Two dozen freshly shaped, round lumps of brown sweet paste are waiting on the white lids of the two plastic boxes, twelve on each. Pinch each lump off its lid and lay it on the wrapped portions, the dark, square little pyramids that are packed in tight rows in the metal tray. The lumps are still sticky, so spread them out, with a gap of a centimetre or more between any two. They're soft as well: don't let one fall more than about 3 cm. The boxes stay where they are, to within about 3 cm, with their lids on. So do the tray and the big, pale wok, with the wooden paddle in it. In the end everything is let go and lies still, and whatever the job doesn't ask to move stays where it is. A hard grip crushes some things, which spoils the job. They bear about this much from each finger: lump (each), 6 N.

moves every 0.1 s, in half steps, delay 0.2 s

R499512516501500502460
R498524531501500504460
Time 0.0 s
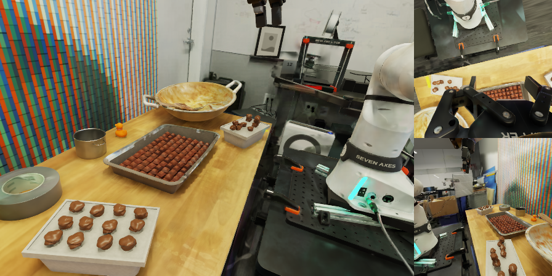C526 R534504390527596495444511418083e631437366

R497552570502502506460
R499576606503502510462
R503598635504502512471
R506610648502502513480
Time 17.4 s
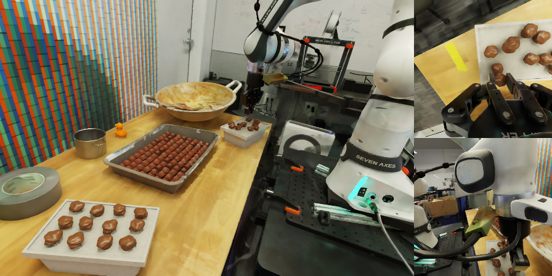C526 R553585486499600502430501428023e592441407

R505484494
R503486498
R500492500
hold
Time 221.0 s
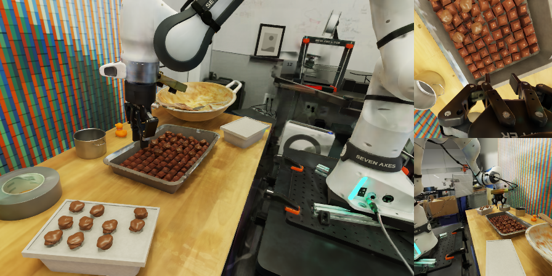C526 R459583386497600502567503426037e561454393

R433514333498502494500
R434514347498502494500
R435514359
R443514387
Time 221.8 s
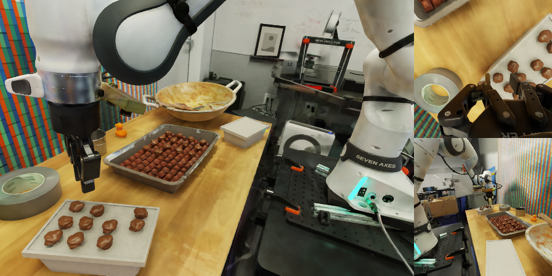C526 R445583339498600500567501426037e548465377

R488510497
R492508503
R495508504
R498506504
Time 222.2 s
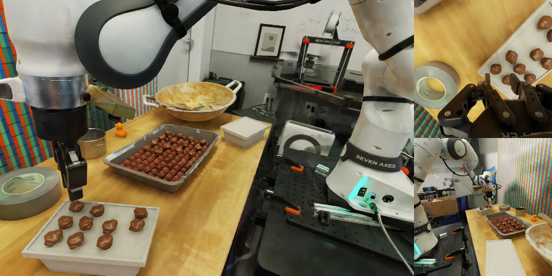C526 R443583335498600499567501426037e546469376

R498506504
R497506502
R497506500
R499504498
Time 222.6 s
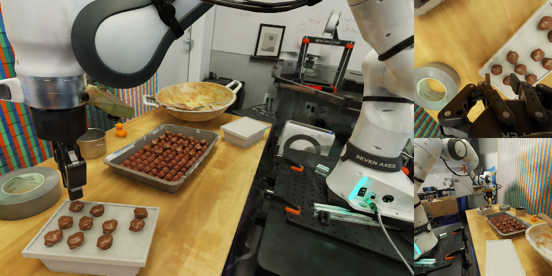C526 R442584336499600500567500425037e545470376

hold
hold
hold
hold
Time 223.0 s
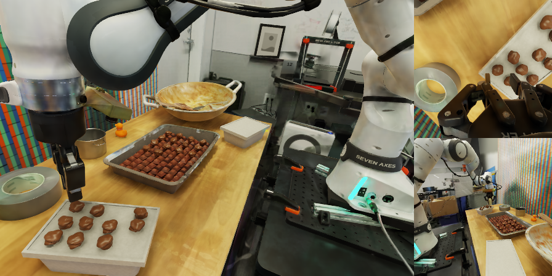C526 R442585336500600500566500425037e544471375

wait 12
R497508500
R493520498
R493534498
R495548496
R493554498
R489552496
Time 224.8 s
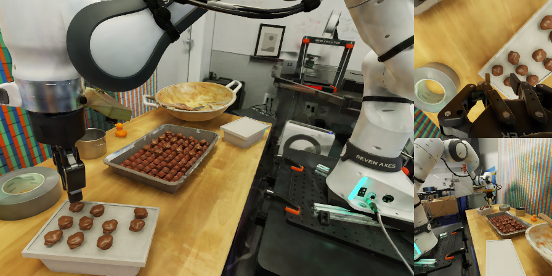C526 R442586336501600500567499426037e544471375

R485542496
R482532496
R485522496499502506500
R490516497500502507500
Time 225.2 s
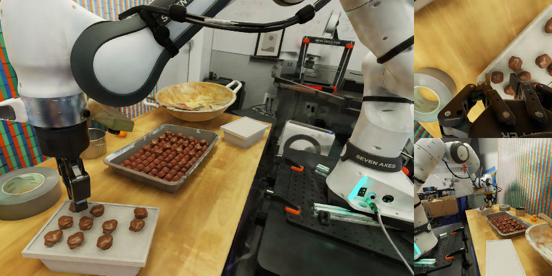C526 R444591336503600500567498426037e543474376

R490514497500502507486
R492514496499502506486
R493514498501502504488
R493512498
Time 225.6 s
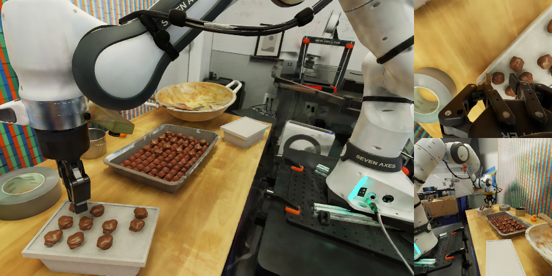C526 R444592336502600500568499426030e542474376

R493512498
R493512498
R493512498
R494510499
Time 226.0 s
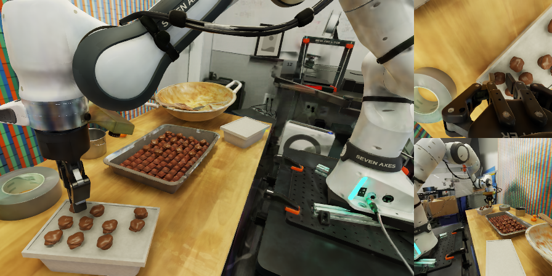C526 R444592336502600500568499426023e542474375

R496508498
R497506500
R497504500
R504494502
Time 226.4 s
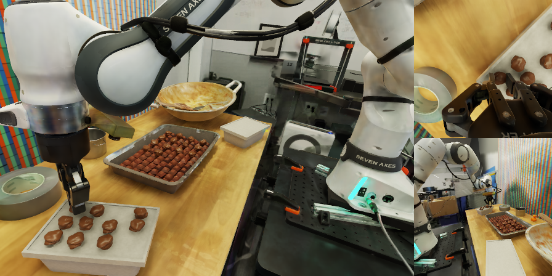C526 R443593336500600501567500426023e542474375

R510486503
R510472503
R510460503
R504456502
R501456502
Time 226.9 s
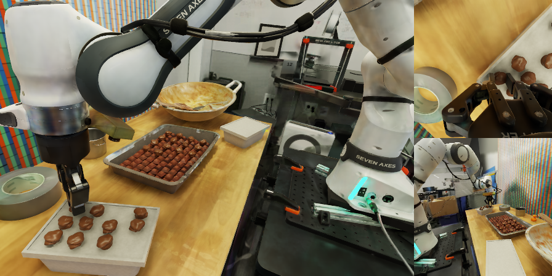C526 R443593336500600500567500426023e542474375

R506464501
R508472501
R510478500
R513480500
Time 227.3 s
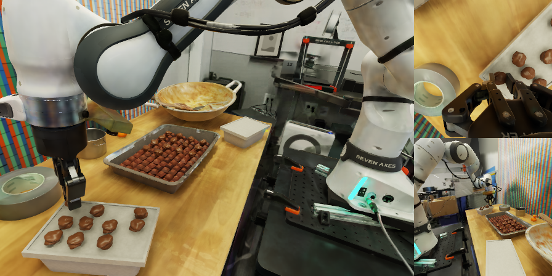C526 R441590336498600501567502426023e543473375

R513480500
R513480500
R513482500
R509484498
R506490498
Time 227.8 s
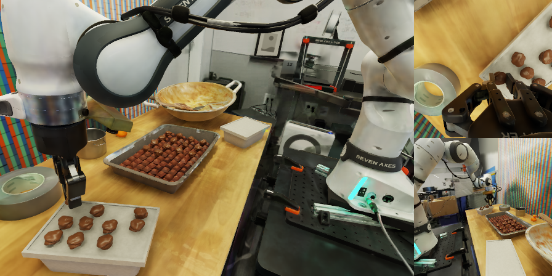C526 R442589336499600501567502426023e543472375

R504498499
hold
R502504499
R500504497
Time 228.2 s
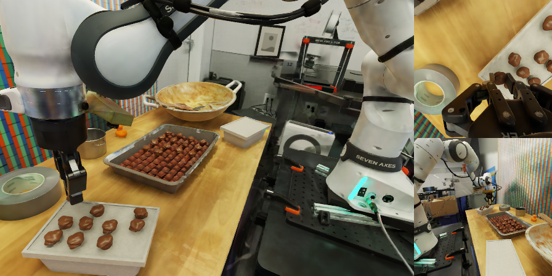C526 R443587336500600501567501425023e544471375

R500504497
R500504497
R500504500
R500506500
R500504500
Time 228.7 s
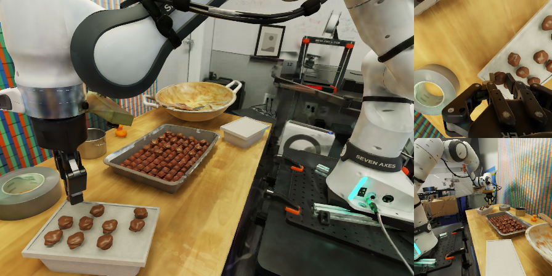C526 R443587336500600501567500425023e544471375

R500504500
hold
hold
R497502500
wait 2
R496500498
R505490514
R515480526
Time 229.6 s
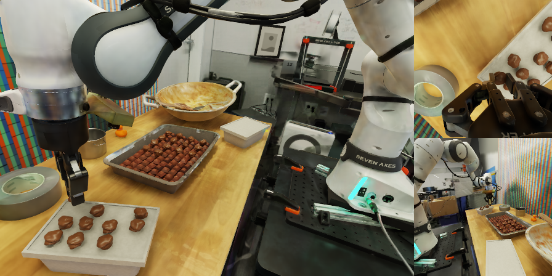C526 R443588336501600501567500426023e544471376

R535480571
R557480610
R579482646
R596482665
R608482671
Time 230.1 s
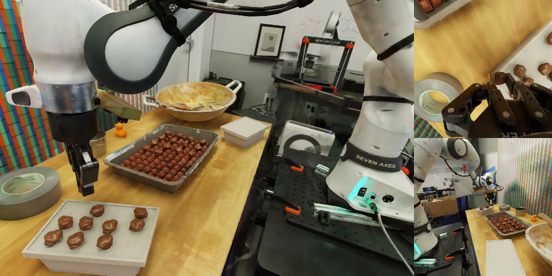C526 R446587345501600500567499426023e547468380

R614480669
R618480664
R615480661
R613486658
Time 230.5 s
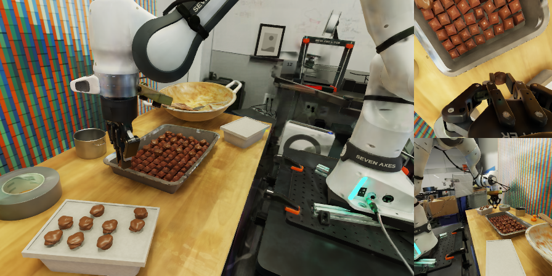C526 R457588372502600499567498425023e555458390

R610494657
R590524635
R571550612
R543568568
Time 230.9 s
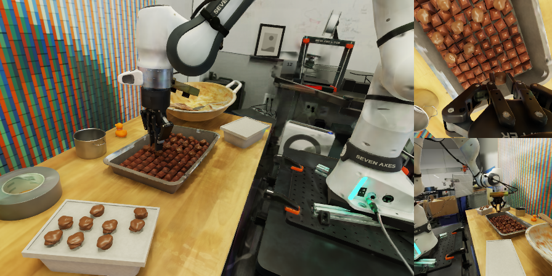C526 R472588397502600499567498425023e564452397

R522576533
R509566508
R504552499
R500530500
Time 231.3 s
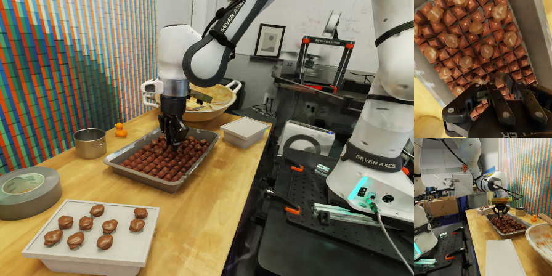C526 R480597409502600499566498425023e565452401

R497512502505498504500
R495502504505500504500
R495498506505500504500
R496498505505500504500
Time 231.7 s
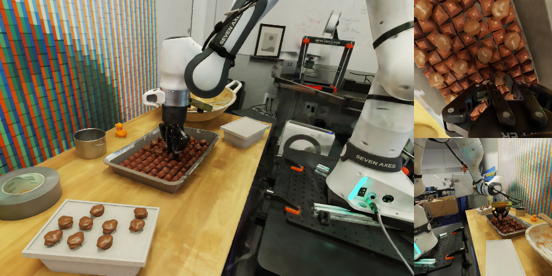C526 R481603408501600498567497425023e563455403

R496498505505500504500
R498498504
hold
hold
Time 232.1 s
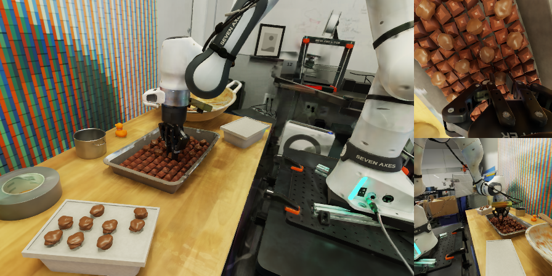C526 R480603408500600499567499426023e562455403

R501496502
R501496502
R502496503
R501496502
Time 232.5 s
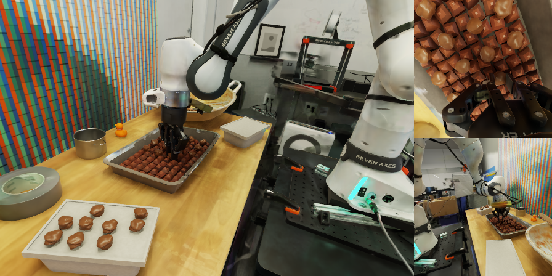C526 R480603408500600500567500425023e562455402

R503496500
R503496500
hold
hold
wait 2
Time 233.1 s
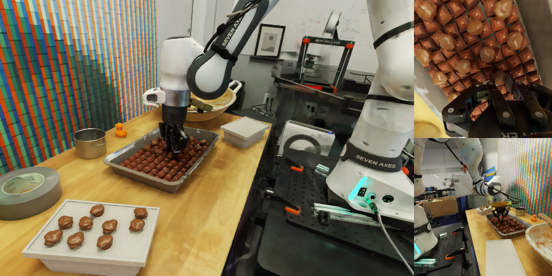C526 R480602409500600500567500425023e563455402

hold
R500500500500500500513
R500500500500500500513
R500500500500500500510
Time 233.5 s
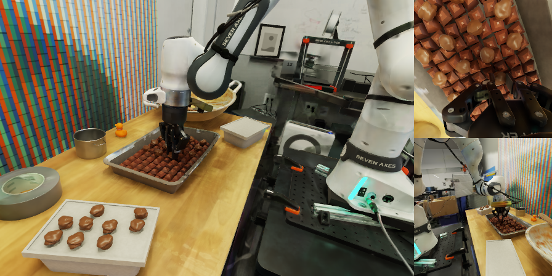C526 R481602409500600500567500425024e563455402

hold
hold
hold
hold
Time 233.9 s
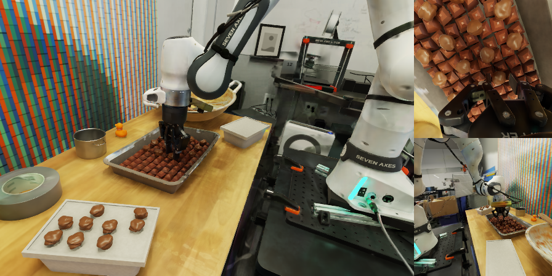C526 R481602409500600500567500425035e563454402

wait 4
R504482499
R508462497
R502422479
R496386458
R477390410498504497500
R460406370496506495500
R451444337496508495500
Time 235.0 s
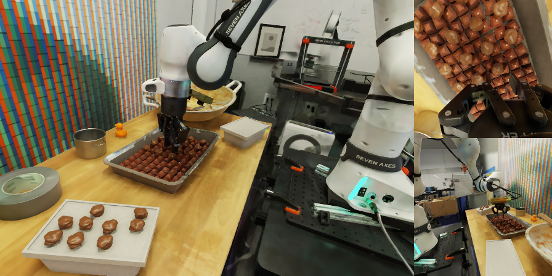C526 R479593406498600501567502426035e567451399

R443476320496508495500
R438496317495508494500
R432508321495508494500
R426514328495510494500
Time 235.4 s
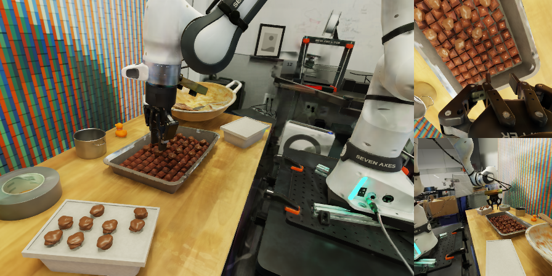C526 R472582384497600502565503424035e569447390

R422518331497510492500
R425520346498508494500
R428520357498508494500
R437520385498506494500
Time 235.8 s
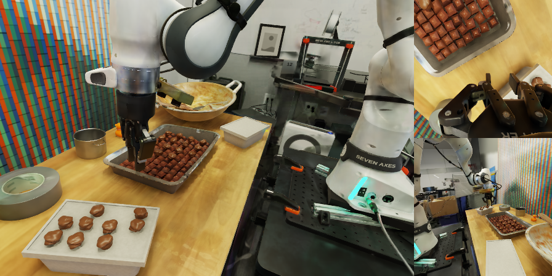C526 R465581357497600501562502421035e562451383

R445518406500506493500
R456518438500504493500
R463518458500504493500
R472518479501502494500
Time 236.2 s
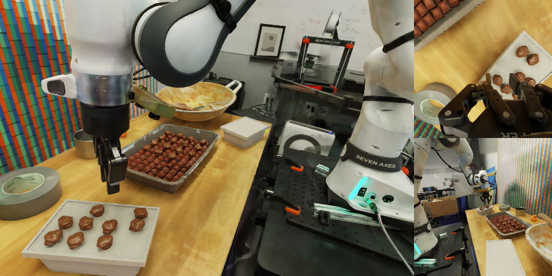C526 R458582339497600500560502420035e556457378

R478516491
R485514496
R489514498
R490512497
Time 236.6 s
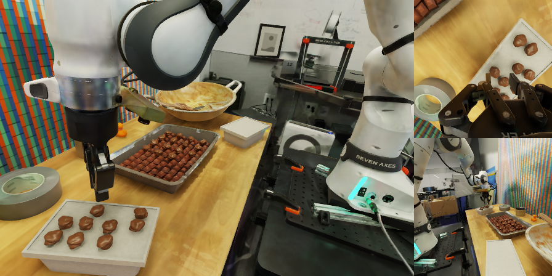C526 R455582335498600500559501419035e553460376

R489512496
R492508496
R495506496
hold
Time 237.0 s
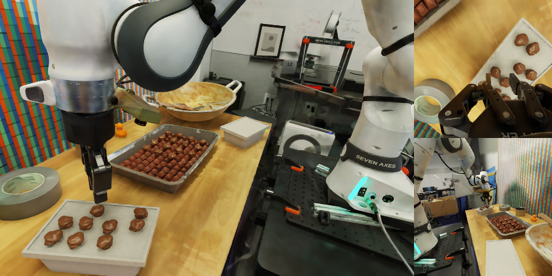C526 R455583335500600500559501419035e552461376

hold
R501496502
R502496503
R504496502
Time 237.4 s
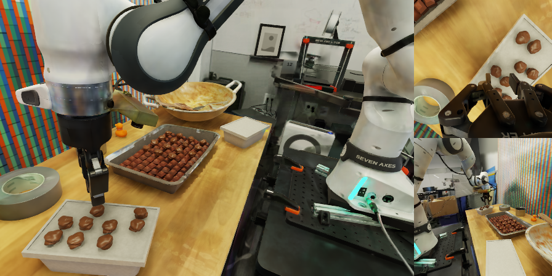C526 R454584334500600500559500419035e551463376

R504496502
R504496502
R504496502
R504496502
R504496502
R504496502
R504496502
R504498502
R504498502
R506500501
R506500501
R504502502
hold
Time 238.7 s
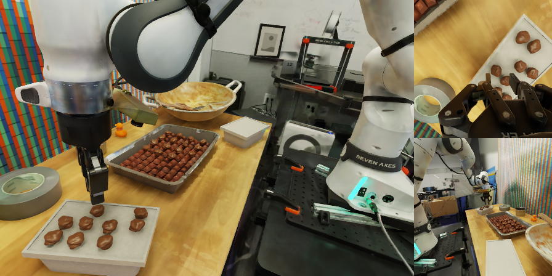C526 R454584335500600500559500419035e551462376

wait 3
R493510498
R488522497
R488536497
R486550495
R487556492
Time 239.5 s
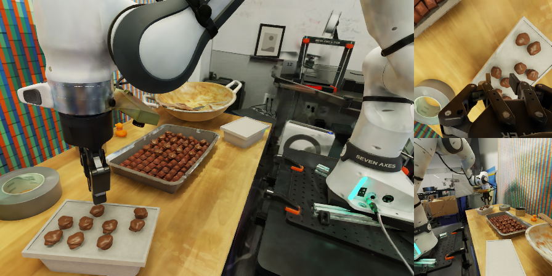C526 R454584335500600501559501419035e551462376

R484556489
R482546486
R481536484
R485526486
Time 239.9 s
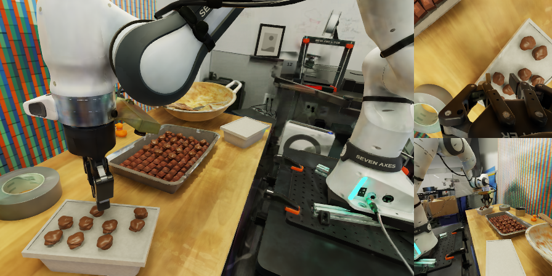C526 R455590336502600501559500419035e549464376

R489518488
R490516490498502504488
R490514490498502504488
R490514490498502504490
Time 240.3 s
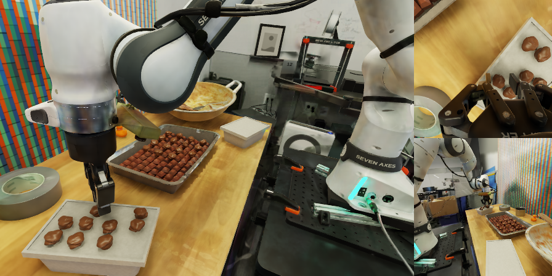C526 R455592336502600501559500419034e548465376

R487514490
R487512490
R487512490
R490512490
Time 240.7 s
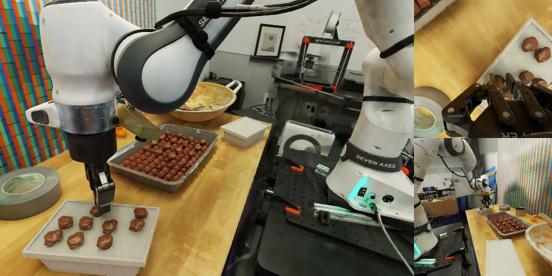C526 R455592336502600501559500419023e548465376

R492512493
R494510495
R495506496
R496502495
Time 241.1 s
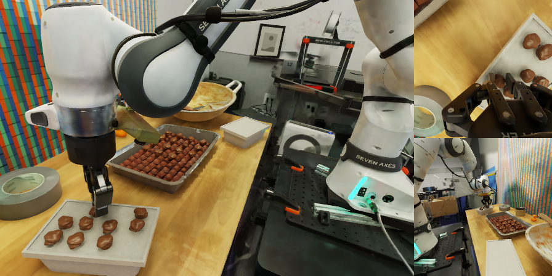C526 R455593335500600501559500419023e548466376

R502492499
R507484500
R507472502
R507460502
R501456502
R497454500
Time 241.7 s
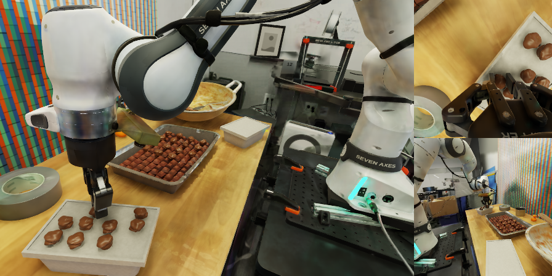C526 R454593335500600500559501419023e548466376

R503462500
R508472501
R512478503
R515480504501500494500
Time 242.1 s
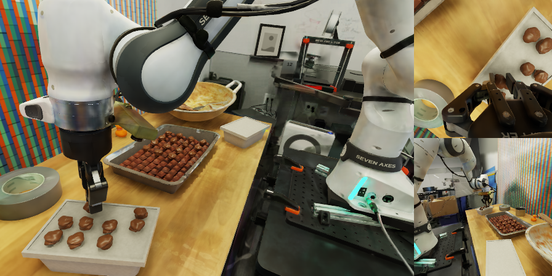C526 R452590334497600500559502419023e548465375

R515480504501500494500
R515480504501500494500
R512482503
R510484503
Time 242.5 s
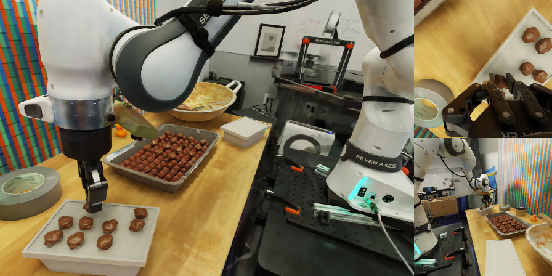C526 R453590334498600500559502419023e549465375

R507492502
R504498502
R504504502
R504506502
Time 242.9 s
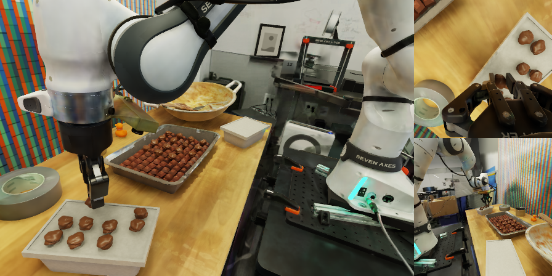C526 R454587335499600501558501419023e550464375

R503506500
R502504499
R502504499
hold
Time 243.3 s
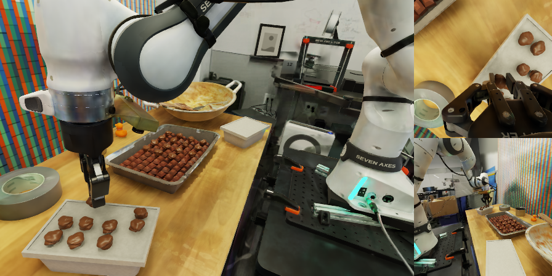C526 R454587335500600501558501419023e550463376

hold
hold
hold
hold
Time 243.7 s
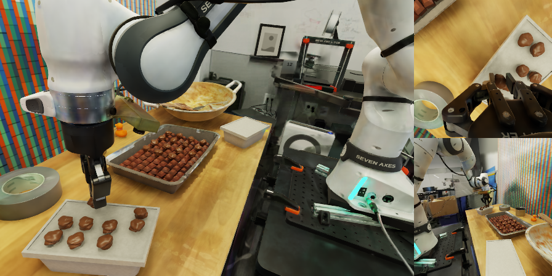C526 R454587335500600501559500419023e550463376

R507490512
R516482525
R537482567
R556482605
R578484641
R594486659
R604486667
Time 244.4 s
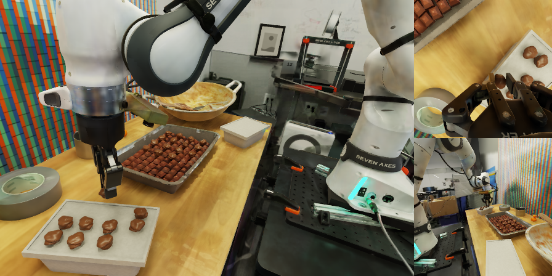C526 R458587344501600500559499419023e553459380

R610486665
R611484659
R610484657
R605490654
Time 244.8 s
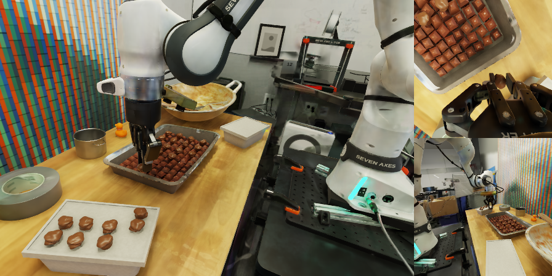C526 R471587370501600499558499419023e563451388

R602498653
R580528630
R561556609
R535572564
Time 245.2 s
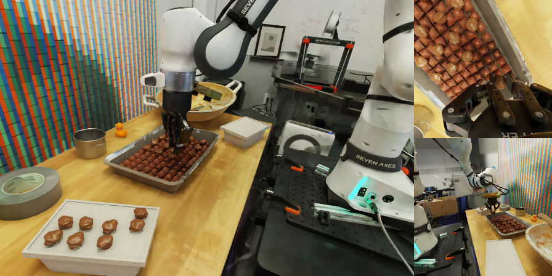C526 R486588394501600499558499419023e573445393

R514580532
R500570510
R494556499
R492534499
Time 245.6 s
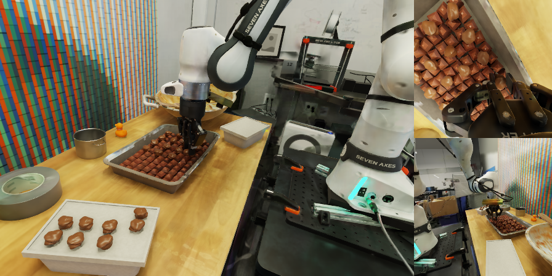C526 R494597405501600499558499418023e573446397

R487518500
R486506501
R485502504
R485502504
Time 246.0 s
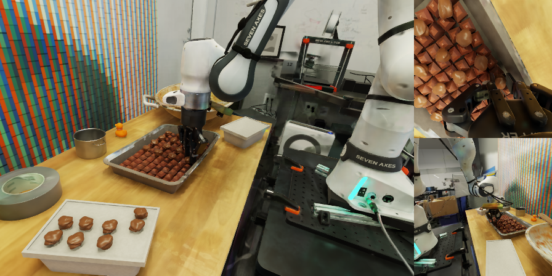C526 R495602405501600498559498419023e569449399

R486502505
R488502504
R490502503
R491502502
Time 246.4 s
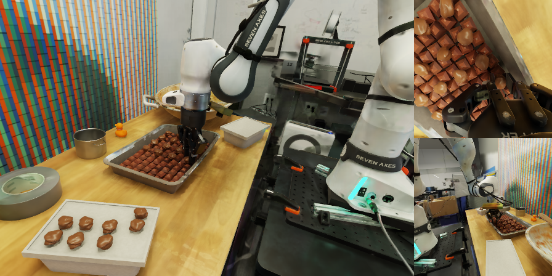C526 R495602405500600500559500419023e569449399

R494504502
R496504501
R498504501
hold
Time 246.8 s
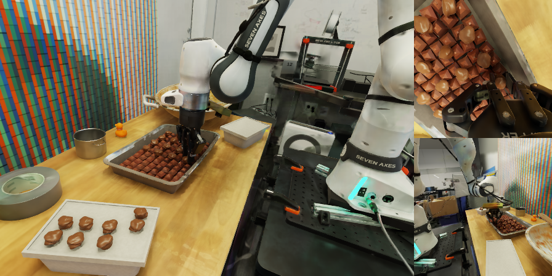C526 R493602405499600501559501419023e568449398

hold
hold
hold
hold
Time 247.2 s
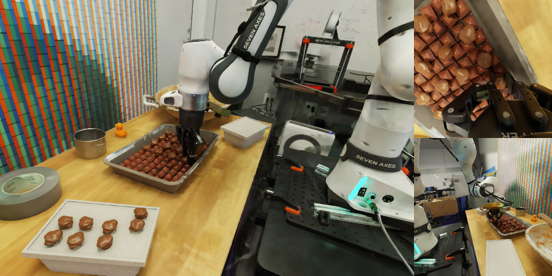C526 R493603405500600500559500419023e568450399

R500498500500500500515
R500498500500500500515
R500498500500500500513
hold
hold
